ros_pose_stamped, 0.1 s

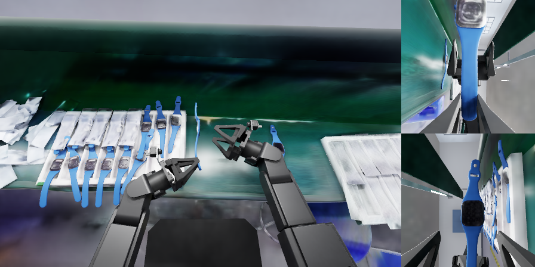R 495 -35 136, 47 88 1, 0 2 -100, 72. L 404 33 133, 50 -87 -2, 3 -1 100, 19. Base. Camera 220 24 625, 50 -1 -87, -1 -100 1
right_pose: {position: {x: 0.4950, y: -0.0352, z: 0.1362}, orientation: {x: -0.680, y: 0.175, z: -0.171, w: 0.691}}
right_gripper: {position: 0.0716}
left_pose: {position: {x: 0.4041, y: 0.0328, z: 0.1328}, orientation: {x: 0.688, y: 0.190, z: 0.172, w: 0.679}}
left_gripper: {position: 0.0189}
base: {forward: 0.0000, left: 0.0000, turn_left: 0.000}

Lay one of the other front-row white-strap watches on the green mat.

right_pose: {position: {x: 0.4978, y: -0.0313, z: 0.1369}, orientation: {x: -0.678, y: 0.175, z: -0.172, w: 0.693}}
right_gripper: {position: 0.0724}
left_pose: {position: {x: 0.4039, y: 0.0322, z: 0.1328}, orientation: {x: 0.688, y: 0.190, z: 0.172, w: 0.679}}
left_gripper: {position: 0.0000}
base: {forward: 0.0000, left: 0.0001, turn_left: 0.000}
